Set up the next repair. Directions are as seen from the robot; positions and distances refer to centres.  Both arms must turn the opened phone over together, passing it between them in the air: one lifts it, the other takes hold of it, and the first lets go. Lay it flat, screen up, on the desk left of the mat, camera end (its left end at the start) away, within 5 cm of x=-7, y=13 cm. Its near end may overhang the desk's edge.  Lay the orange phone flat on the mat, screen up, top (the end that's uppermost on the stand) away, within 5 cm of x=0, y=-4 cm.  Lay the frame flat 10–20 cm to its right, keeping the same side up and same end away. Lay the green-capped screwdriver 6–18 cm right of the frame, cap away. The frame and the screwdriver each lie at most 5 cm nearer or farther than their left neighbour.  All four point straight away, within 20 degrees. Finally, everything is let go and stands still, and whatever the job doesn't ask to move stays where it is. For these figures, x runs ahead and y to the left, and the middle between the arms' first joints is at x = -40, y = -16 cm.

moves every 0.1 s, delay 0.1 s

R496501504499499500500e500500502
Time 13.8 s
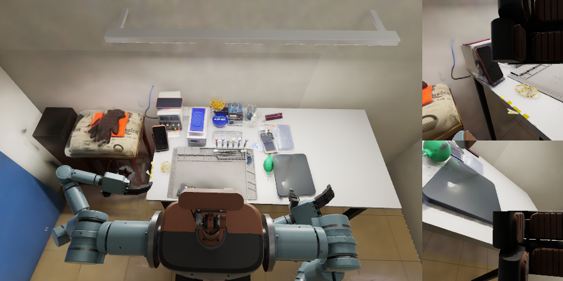C557 R604785361503562579400502502145e596782284 L396787383503539592600498498147e364772319

R486503517497494502500e498501508 L499502498
R471506530495488504500e497501514 L499502498
R456507540492483504500e495501521
R440506546490477504500e494500526
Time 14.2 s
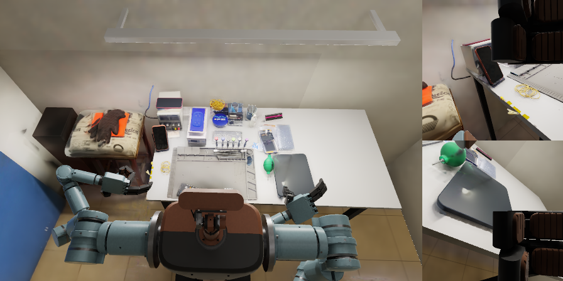C557 R598788367495566575400500494145e596782287 L396787383503539592600498498147e364772319

R424505547489472502500e493499530
R410503544489468499500e491497534
R399500536490464496500e490495536
R393497523491462493500e489492538
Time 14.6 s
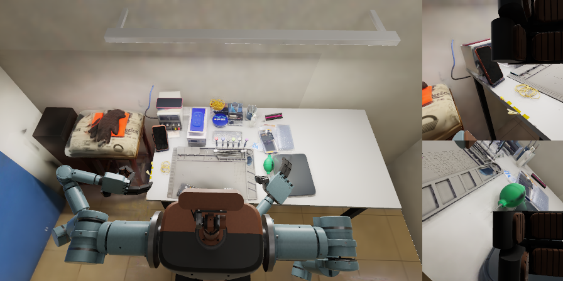C557 R561792389464580549415493448145e592781301 L396787383503539592600498498147e364772319

R391499508491461489500e488490537
R394501493494460486500e488488536
R403504481496461484500e489486535
R417508471498463482500e489485532
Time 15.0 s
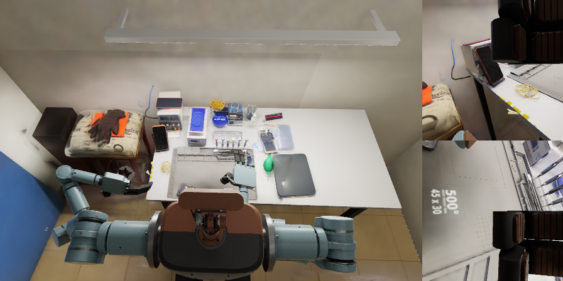C557 R519794392460590516451494413145e589778315 L396787383503539592600498498147e364772319

R431512465499465482500e490484529
R446516464500469483500e491485525
R461517466501474484500e492486521
R473515471501479487500e493488516
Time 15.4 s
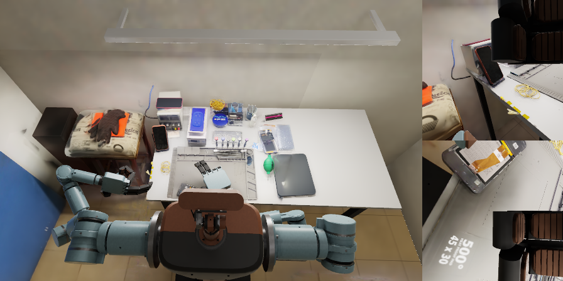C557 R487802376488599496505497400145e585771328 L396787383503539592600498498147e364772319

R482512478501484491500e495491512
R491506488501491495500e497495507
R496500496500497498500e498497503
R498499499
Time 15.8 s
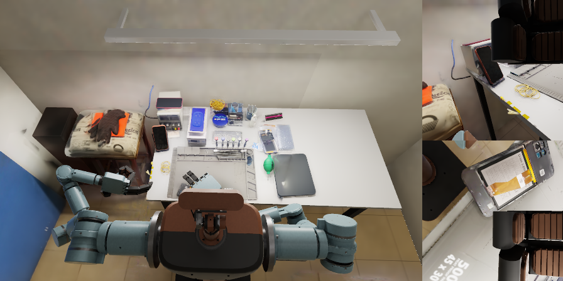C557 R480807368501600496524496403145e583768332 L396787383503539592600498498147e364772319

R498498500
R498498500
R498498500
R498498500
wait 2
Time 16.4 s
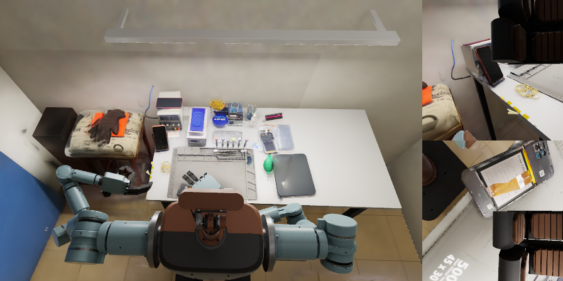C557 R480806368502600496524496403145e583768333 L396787383503539592600498498147e364772319

hold
R500504500500500500491
R500509500500500500491
R500511500500500500487
R500512499500500500489
R500510499500500500493
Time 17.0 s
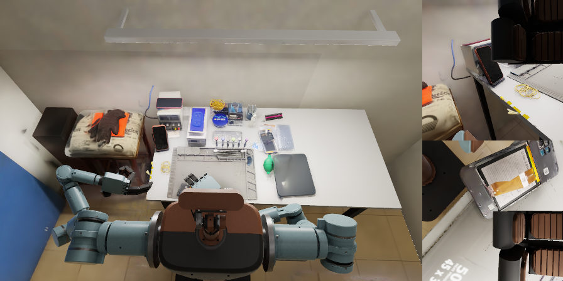C557 R480810368501600496524496403124e582768332 L396787383503539592600498498147e364772319

R500508500500500500494
R500506500
R500504500
R499502500
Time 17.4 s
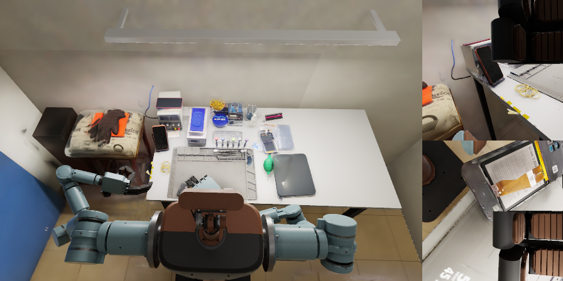C557 R480813368501600496524496403116e582769331 L396787383503539592600498498147e364772319

hold
R502501505501502500500
R505501509500503500500
R506500510500503500500
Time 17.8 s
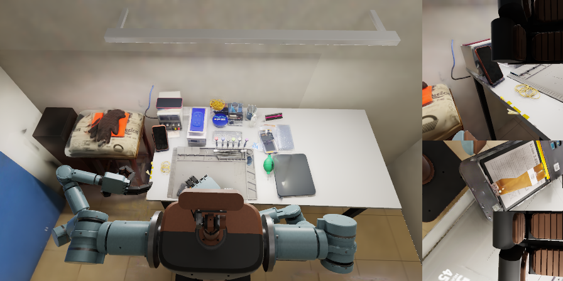C557 R480814369501600496523496403116e582769331 L396787383503539592600498498147e364772319

R507499511500503500500
R507500510500503500500
R508500511500504500500
R507500510500504500500
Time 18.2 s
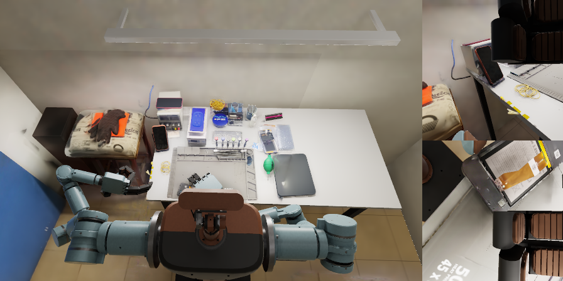C557 R482813372501600496520496402116e582769331 L396787383503539592600498498147e364772319

R506500510500503500500
R506500511500503500500
R506500511500503500500
R505500511500503500500
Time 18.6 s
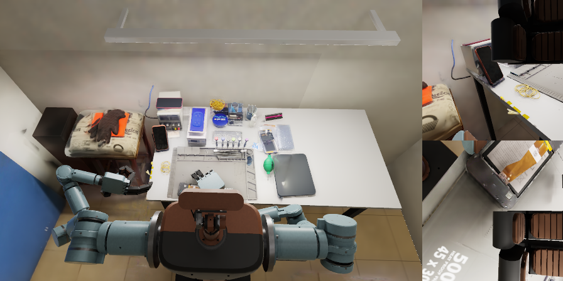C557 R485813377500600496514496401117e583768332 L396787383503539592600498498147e364772319

R505500511500503499500
R505500511500503499500
R505500512500504500500
R504500511500504500500
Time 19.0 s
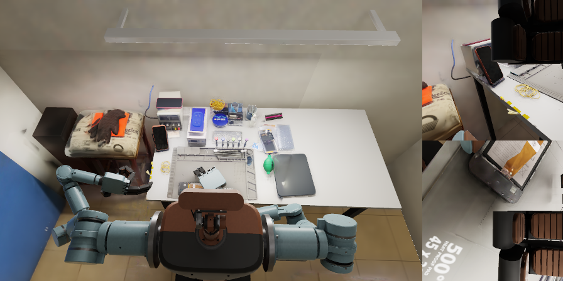C557 R487813381500600495509495401117e582768332 L396787383503539592600498498147e364772319

R503500510501503500500
R502500507
R502500506500502499500
R502500508
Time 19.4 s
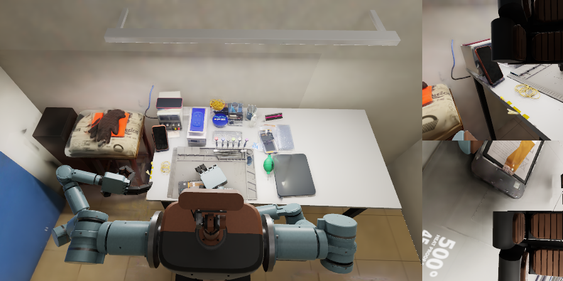C557 R488813385499600496505496400118e581768333 L396787383503539592600498498147e364772319

R502500508500502500500
R502500507
R502500506500502500500
R502500506
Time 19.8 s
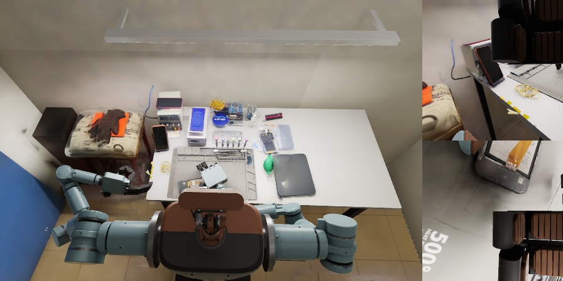C557 R489813388500600496502496400117e581767333 L396787383503539592600498498147e364772319

R500500505500501500500
R501500505500502499500
R501500505
R500500504
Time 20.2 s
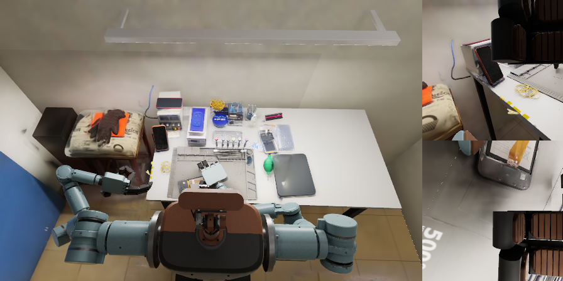C557 R490813390500600496500496400117e579767333 L396787383503539592600498498147e364772319

R500500504500501500500
R500500503
R500500503
R500500502500501500500
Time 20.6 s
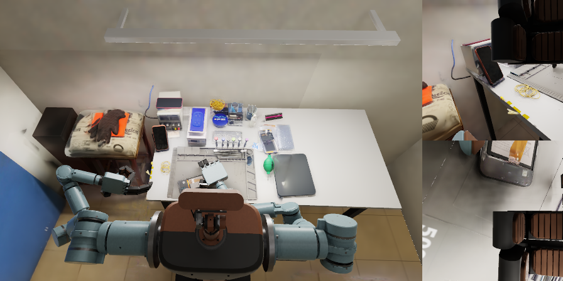C557 R490813392500600496498496400116e579766333 L396787383503539592600498498147e364772319

hold
hold
R502497497
R503495493
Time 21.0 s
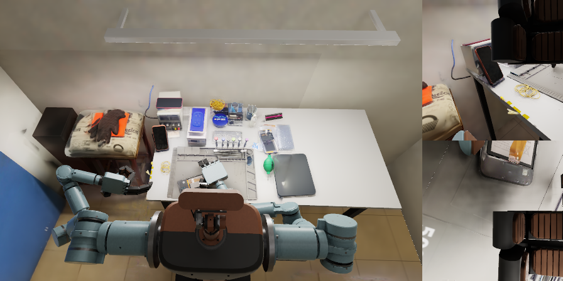C557 R490813393500600496498496400116e579766333 L396787383503539592600498498147e364772319

R502497495
hold
hold
hold
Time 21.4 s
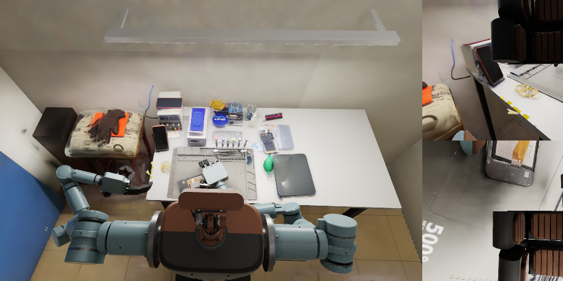C557 R491812391500600496498496400116e580767333 L396787383503539592600498498147e364772319

R500495500
R500489500
R499487500
R499488500
R500493500
